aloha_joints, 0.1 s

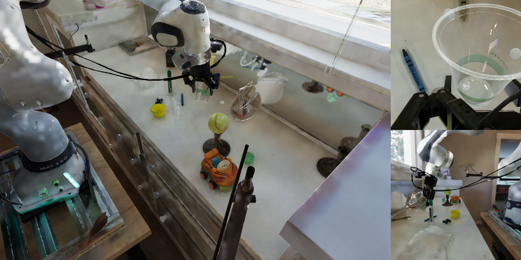R joints -106 -51 99 -130 78 124 94, 561 -18 65, 23 11 -97, 55 -83 4, 69. Camera 57 -613 587, 45 57 -69, 79 -62 0
[-1.844, -0.886, 1.724, -2.266, 1.363, 2.155, 1.633, 0.78]

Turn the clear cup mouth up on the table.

[-1.831, -0.774, 1.728, -2.356, 1.589, 2.204, 1.429, 0.79]
